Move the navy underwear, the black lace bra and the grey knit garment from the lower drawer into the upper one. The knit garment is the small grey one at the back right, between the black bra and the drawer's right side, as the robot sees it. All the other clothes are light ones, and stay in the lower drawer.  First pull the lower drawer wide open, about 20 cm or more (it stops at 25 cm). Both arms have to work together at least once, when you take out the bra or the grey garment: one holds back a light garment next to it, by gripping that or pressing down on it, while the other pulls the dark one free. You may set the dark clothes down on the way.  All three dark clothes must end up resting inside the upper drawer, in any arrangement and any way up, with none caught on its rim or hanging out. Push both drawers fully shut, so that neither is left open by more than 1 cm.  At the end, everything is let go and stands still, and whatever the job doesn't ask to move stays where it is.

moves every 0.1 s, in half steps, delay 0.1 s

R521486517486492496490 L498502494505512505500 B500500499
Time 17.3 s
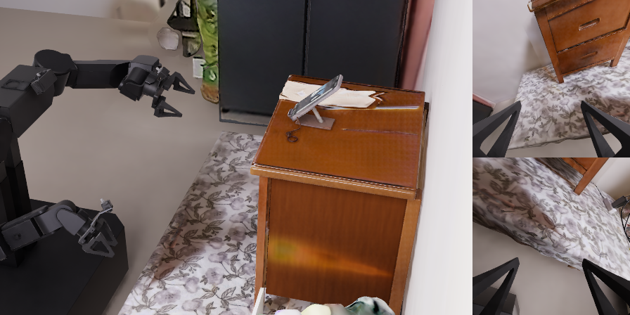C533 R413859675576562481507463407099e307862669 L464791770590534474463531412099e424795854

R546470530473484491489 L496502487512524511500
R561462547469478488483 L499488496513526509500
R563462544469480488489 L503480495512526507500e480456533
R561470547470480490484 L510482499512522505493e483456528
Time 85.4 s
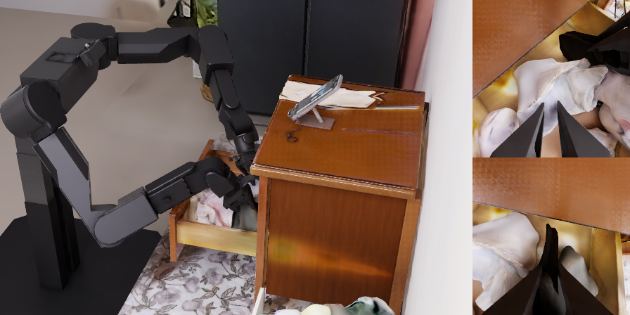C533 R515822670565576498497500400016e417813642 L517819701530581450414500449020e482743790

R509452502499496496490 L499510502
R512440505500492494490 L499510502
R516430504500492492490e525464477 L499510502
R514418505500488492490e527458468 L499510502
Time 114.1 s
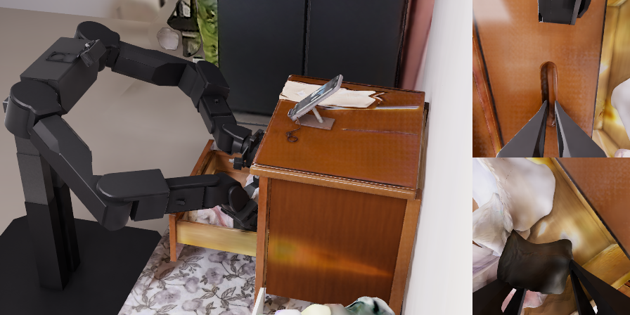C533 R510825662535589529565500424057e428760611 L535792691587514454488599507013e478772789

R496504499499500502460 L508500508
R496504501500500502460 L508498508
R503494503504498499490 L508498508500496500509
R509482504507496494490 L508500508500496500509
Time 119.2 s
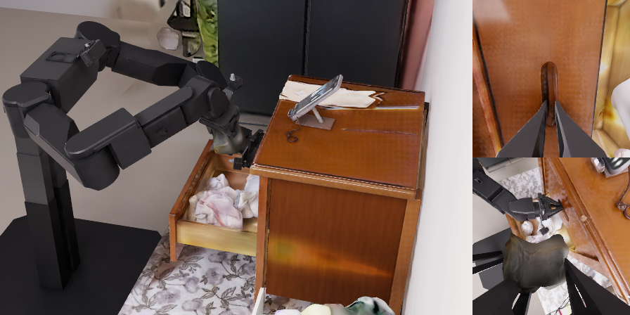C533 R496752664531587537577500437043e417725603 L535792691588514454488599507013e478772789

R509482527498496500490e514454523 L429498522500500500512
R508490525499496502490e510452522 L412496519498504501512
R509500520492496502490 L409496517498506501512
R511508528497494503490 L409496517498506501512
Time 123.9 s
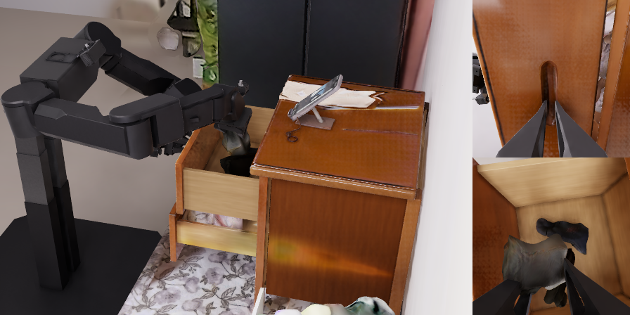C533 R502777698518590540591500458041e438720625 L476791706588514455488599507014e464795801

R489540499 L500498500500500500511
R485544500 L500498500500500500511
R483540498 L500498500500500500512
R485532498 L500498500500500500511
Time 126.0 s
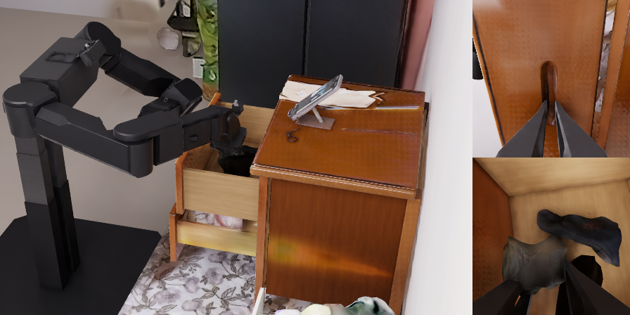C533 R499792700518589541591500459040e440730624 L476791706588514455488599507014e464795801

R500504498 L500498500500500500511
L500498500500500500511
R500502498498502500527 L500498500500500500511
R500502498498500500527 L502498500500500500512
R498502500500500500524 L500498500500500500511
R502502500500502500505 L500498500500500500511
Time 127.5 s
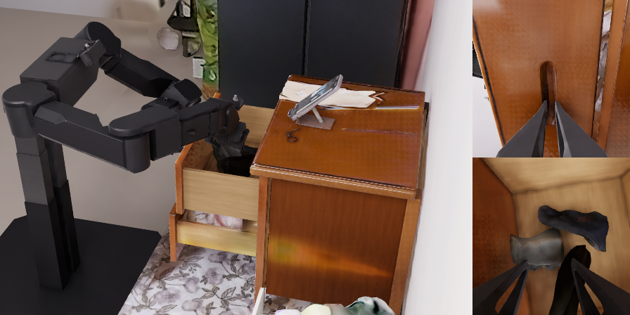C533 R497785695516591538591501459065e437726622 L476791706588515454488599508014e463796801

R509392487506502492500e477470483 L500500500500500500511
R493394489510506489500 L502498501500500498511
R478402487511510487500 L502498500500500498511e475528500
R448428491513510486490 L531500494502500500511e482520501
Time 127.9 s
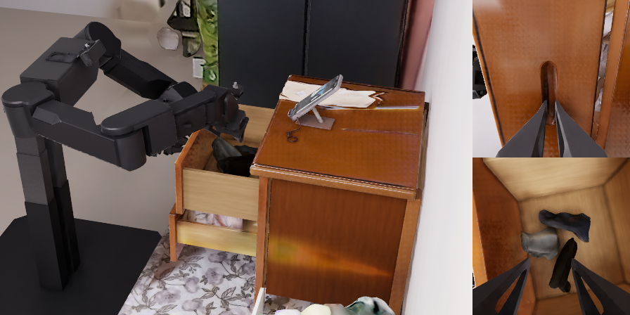C533 R497773692519590539589501455065e433723618 L476791706588514454488599508014e461798801

R432452499515510486490 L561500487499498502511
R432470507512504489494 L571502486502496500511
R430478509511504487491 L578502489503494497511
R430486507513510486491e450522455 L580502490503494497511
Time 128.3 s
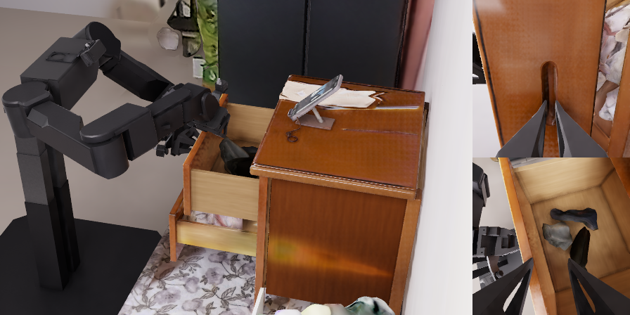C533 R487769690528585544584501446052e423722609 L482791704587514453487599506014e459800802

R416492502513510485495e443530452 L586502491505494497511
R439492511510502489500 L565502496506494499511
R433502512508500492491 L569502495506494499511
R438504509511510487491 L576502491504494499511
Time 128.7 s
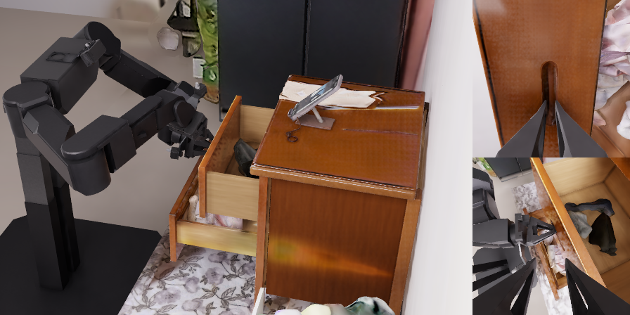C533 R475770689538580547578499438043e414727601 L492791702587514453487599506014e462797801

R424512502512512489500 L586502491504494499511
R430522507511510487493 L595502491504494499511
R436536509511510487493 L597504491504494499511
R445536510510508491500 L587504493504492499511
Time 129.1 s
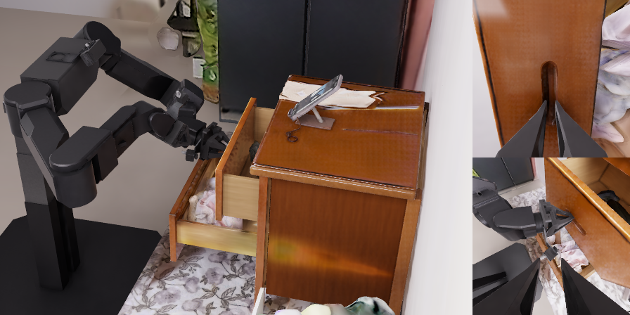C533 R466776688550572547569499428030e408733597 L504791699587514452487599506014e465794800

R458542512508506492496e499550494 L585502493504492499511
R476548512507510488500e511562501 L587504493504494499511e522470482
R474556513509510494500 L587504495504494499511e522468482
R482554517509506494495 L583502496506494501511
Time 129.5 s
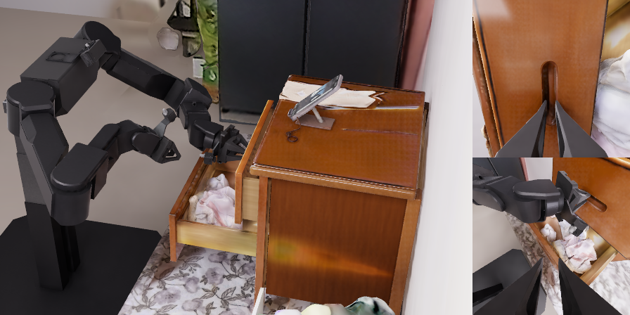C533 R460788688560566545561498421024e408744596 L516791696587513453488599505014e468791796

R495554520508506490495 L580502497506494501511
R497564519506508492500 L583500496504494499511
R498540515505504497500 L564502501504494499511
R503540512505504497495e505554513 L549502506504494501511
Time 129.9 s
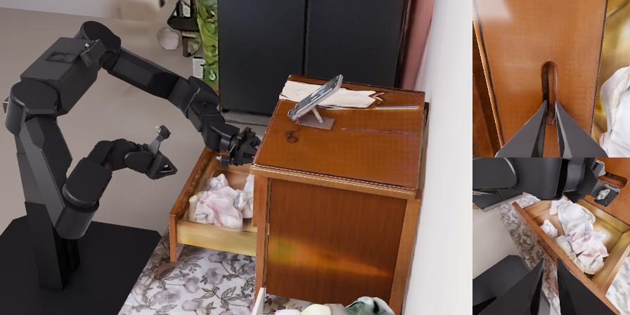C533 R457801690566561545556499417019e411757598 L527792693587514453487599506014e471787793

R518546506505512488495e502568516 L541502506504496499511
R514570507505514495500 L543502508504496499511
R515542509502508493500 L537502509504496501511
R517534502502508493500 L531502511504496501500
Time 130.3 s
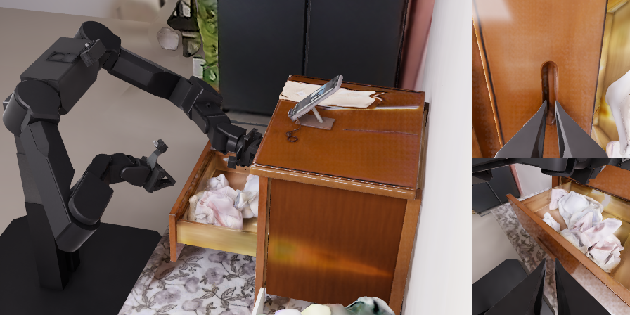C533 R456812692571557543552500414014e411769601 L531792692587514453488599506014e472786791

R519530502504508491500 L530500511
R515534502502508493500 L528500512504494499500
R515524502501506494500 L526500512504494499500
R517514502501504494500e494528510 L526500512
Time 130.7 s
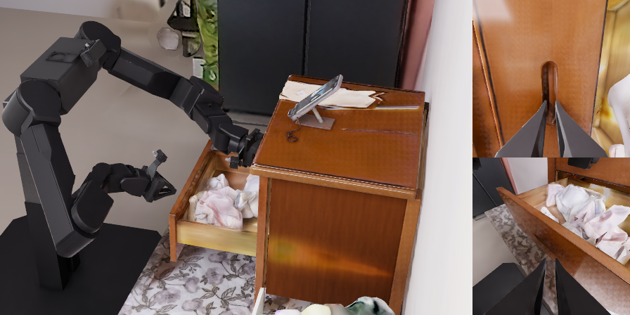C533 R457819692574553541547501412014e410776603 L532792691587514453487599506014e472786790

R519510502501504494500e494524508 L524500513
R520508499501506496500 L524500513
R525498500502506491500 L524500513
R523496502502506491500 L526500512
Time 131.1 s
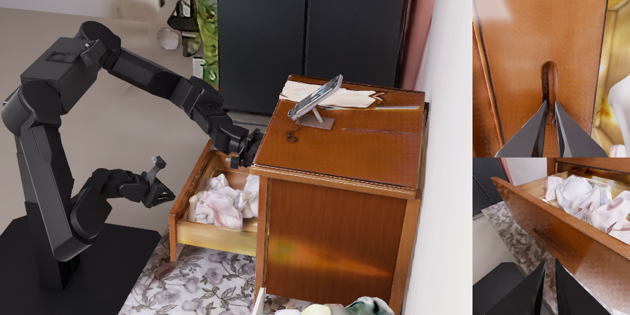C533 R456824693575553539546501411014e409781605 L533792691587514454487599506014e472786790

R520500499501504494500 L521500511
R523490501501502494500 L516500508502498500496
R522488497501502494500 L515500509
R520484499501502494500 L515500509
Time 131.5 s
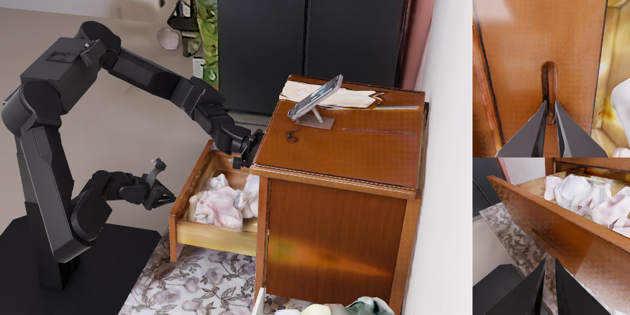C533 R456826693576552539545501411014e408783605 L535792691588514454488599506013e473785789

R520486497501502494500 L508498508
R520484499501502494500 L508500508
R522486497501502494500 L508500506
R518486500 L508500508
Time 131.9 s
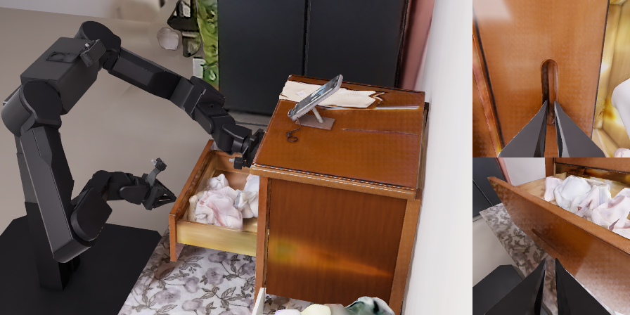C533 R457826693577551539545501410014e408783605 L535792691588514454488599506012e473785789

R512492499 L508498506
R506492501 L508500508
R504494501 L508498506
R504494499 L508500506
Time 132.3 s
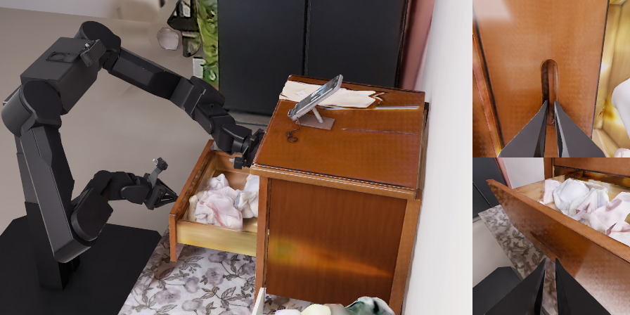C533 R458825693577550538544500410014e409783605 L535792691588514454488599506012e473785789

R502496500 L508500506
L508500506
L508500506
L508500506
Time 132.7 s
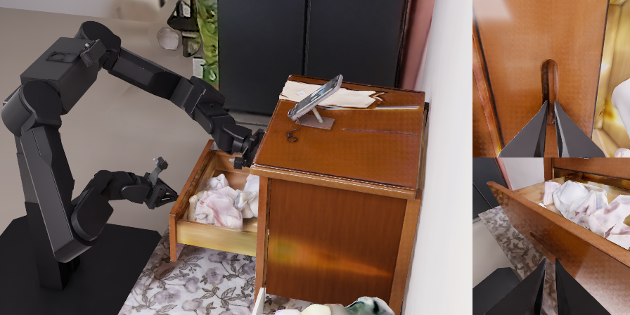C533 R459824693578550538544500410014e409783605 L535792691588514454488599506012e473785789

R508500498 L487496515
R517502494 L468494522
R523502492 L452488530495500505508
R522506490 L438488526488504511508
R521506493 L437486530482506519519
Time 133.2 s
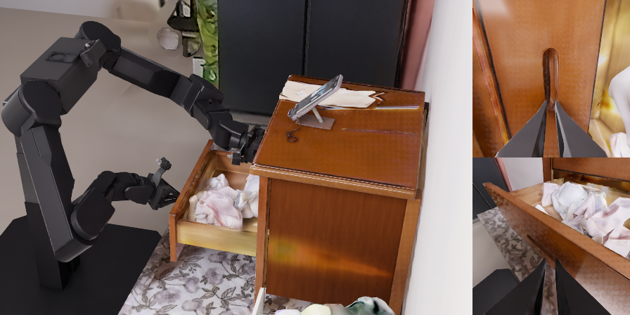C533 R462825692578549539545500410014e409782605 L532790697589515458486599506016e472785793

R523506492 L441494537480506526515
R534502489 L448488548480504526522
R549502484 L448486548478502528515
R570500476 L451486543481502523522
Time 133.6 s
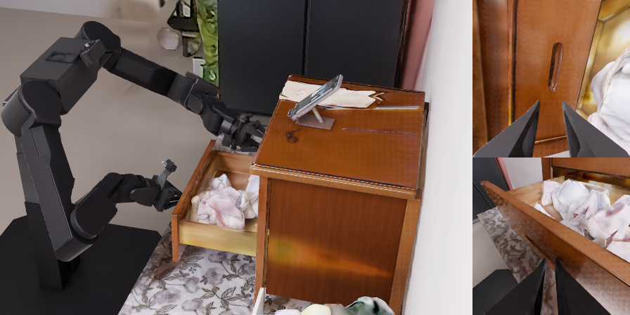C533 R464826692577550540546501411014e409781605 L526788703586524455470595494038e468787801

R582500473498506499500 L453490534482504519515e477502547
R581500471498506499500e509496504 L458496529486504518509e480500542
R580500472498506499500e509498504 L461496533488504517515
R581500471500506498500 L458494531484504518514
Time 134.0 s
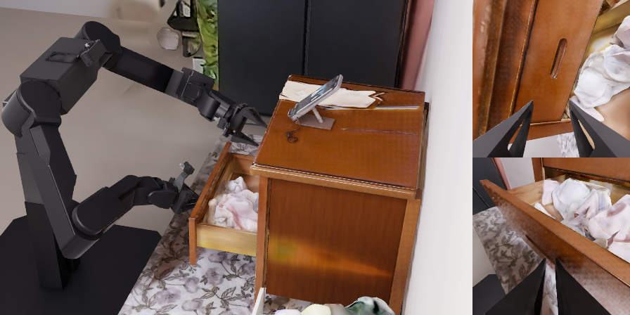C533 R478826689576551540546501411014e412778605 L520785712582532452455587482062e465787810

R576500473 L458496531486504518508
R581500469497506497500 L458496531486502518516
R583500469498506499500 L459494533486502518515
R579500470 L458496531486504518509
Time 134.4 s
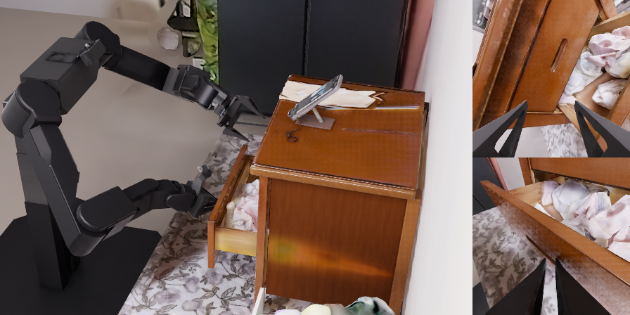C533 R491826685577550540546501411014e415777606 L515783718577537448444578473082e461787817

R579500470e520500515 L461494533486502518515
R580500467e518504516 L459494535487502520514
R578502468500506498500 L460496531488504518508
R575502469500506498500 L471500518494504508500
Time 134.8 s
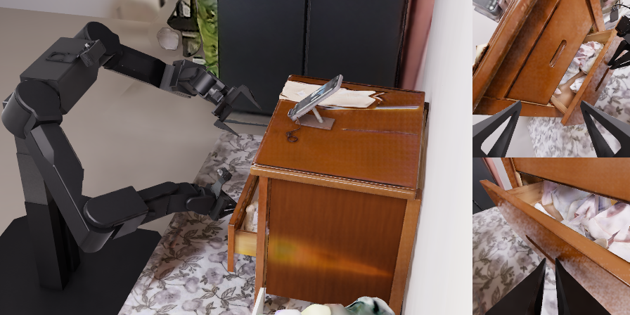C533 R504827682577550540546501411014e419776609 L511780725572542444434567465099e457787823

R567502471 L478506504
R559502473498506500500 L478508493
R547502476 L478508495
R534500479 L478508495
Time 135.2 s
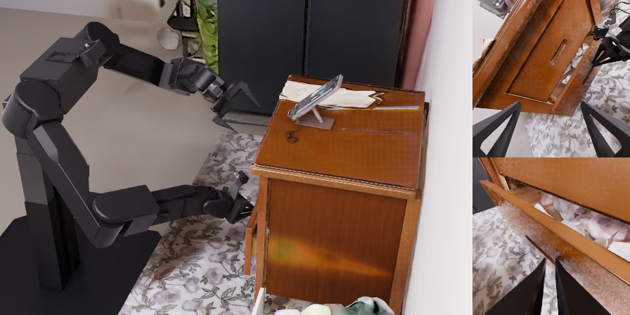C533 R515827679577550540546500411014e424776613 L510780727571542444433565464099e456786825

R528500480 L478508495
R526500481 L485504498
R526500481 L494502500
R518502483 L496502499
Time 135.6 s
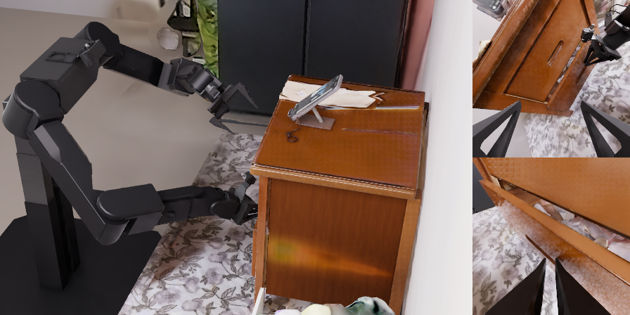C533 R520827678577550539545500411014e426775614 L508781727570542442432565465099e455787825

R516502483 L498502499
R516500483
R520500482
R520500482e503506505
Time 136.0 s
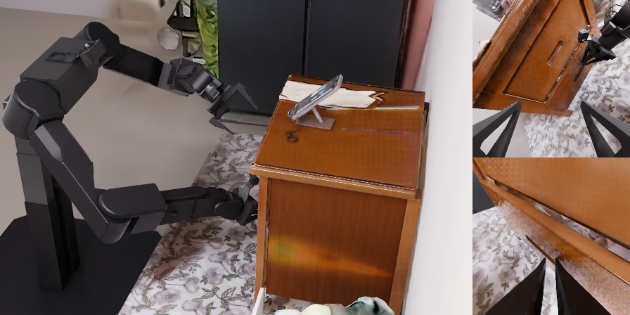C533 R522827677577550539545500411014e427775615 L508781727570542442432564465099e455787826

R514500484e499506504
R509500487
R507502488
R507502488
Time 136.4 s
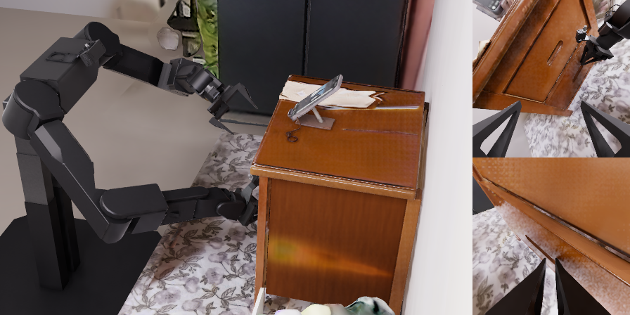C533 R523827677577551540545501411014e428775616 L508781727570542442432564465099e455787826

R507502488
R507502488
R507502488
R507502488
R507502488
R507502488
R507502488
R507502488
R507502488
R479494489
R449488493
R451486494
R438488507500496500516
R429484512500496502516
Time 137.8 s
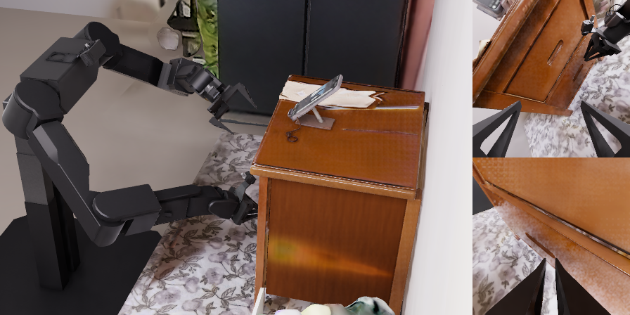C533 R519824674579550535541499409017e423775612 L508781727570542442432564465099e455787826

R432482517502494501509
R434480507502496500536e453506471
R433476505502496500536e453506471
R431476503502496501522
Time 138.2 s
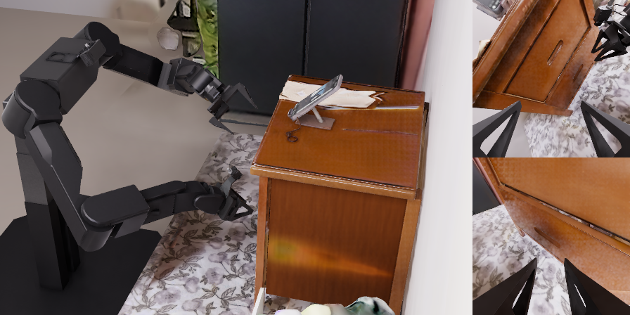C533 R508820674579550536542499409052e417774607 L508781727570542442432564465099e455787826

R455484503
R465484509502496500536
R465488507502496500536
R461490502500498500522
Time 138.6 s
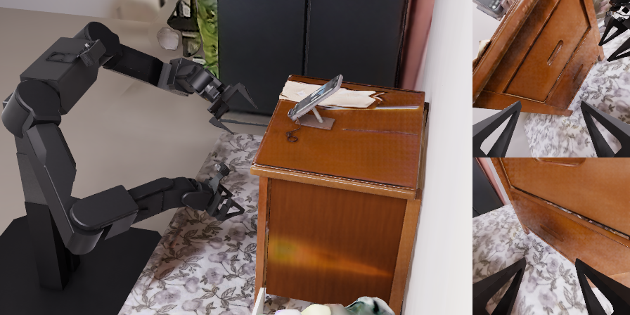C533 R501817674579550537543500410087e412774603 L508781727570542442432564465099e455787826

R465494501
R469494508
R471494507
R474496503
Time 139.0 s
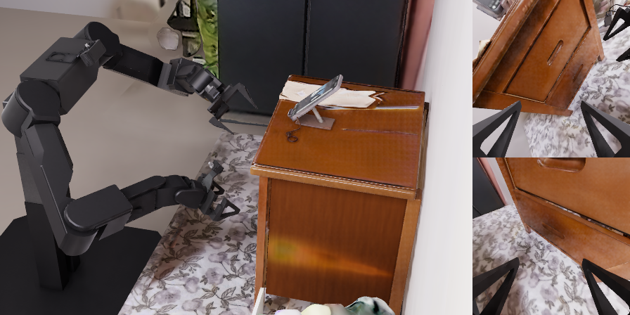C533 R497815673579550537542500409099e409773601 L508781727570542442432564465099e455787826

R473496501
R473496501
R478498503
R484500504
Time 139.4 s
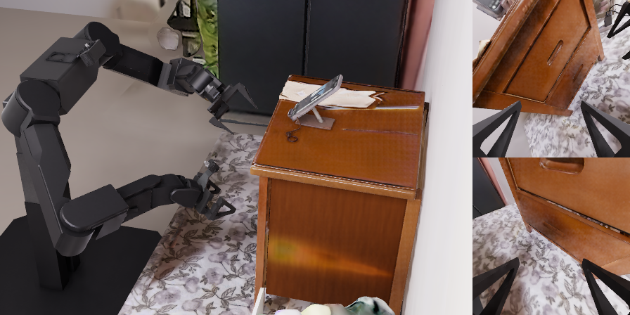C533 R495814673579550537542500409099e407772600 L508781727570542442432564465099e455787826

R489500505
R489502505
R489502505
R489502505
R490500502
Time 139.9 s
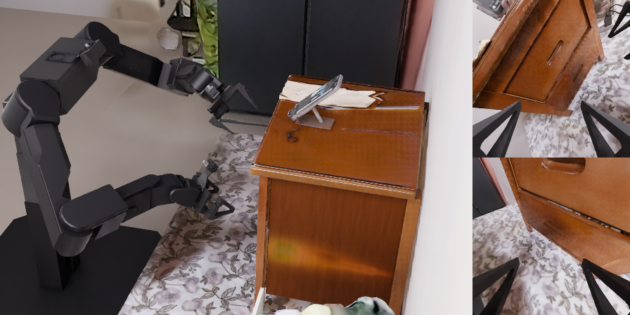C533 R494814673578550537543500410099e407772600 L508781727570542442432564465099e455787826

R496500499
hold
hold
hold
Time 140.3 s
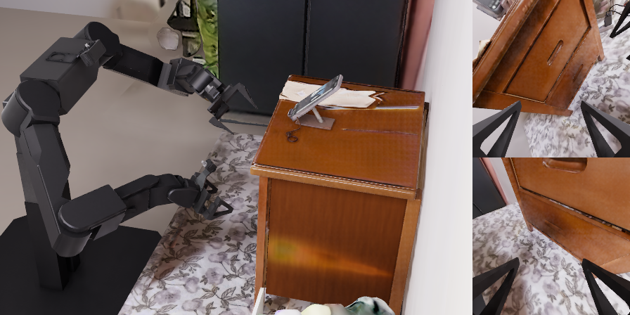C533 R493814673578550537543500410099e406772600 L508781727570542442432564465099e455787826

hold
hold
hold
hold
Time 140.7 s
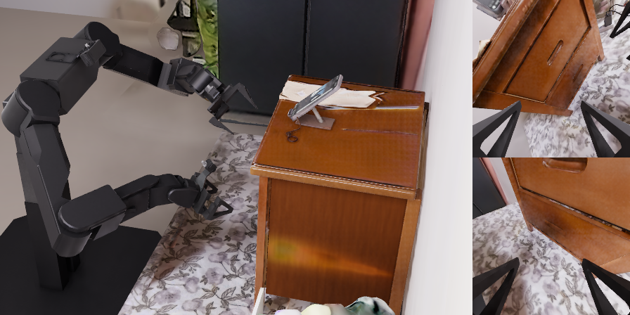C533 R493814673578550537543500410099e406772600 L508781727570542442432564465099e455787826

hold
hold
hold
hold
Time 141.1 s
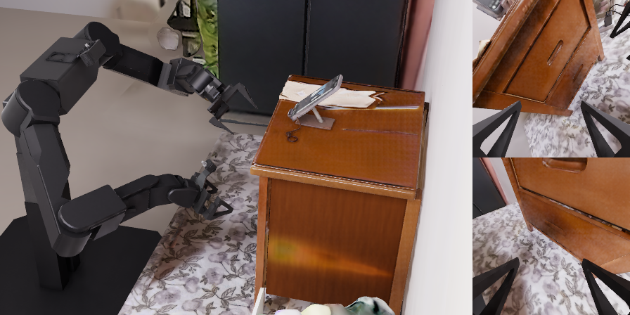C533 R493814673578550537543500410099e406772600 L508781727570542442432564465099e455787826

hold
hold
hold
hold
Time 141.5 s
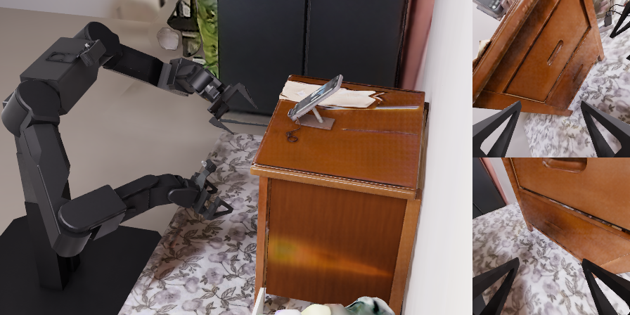C533 R493814673578550537543500410099e406772600 L508781727570542442432564465099e455787826

done
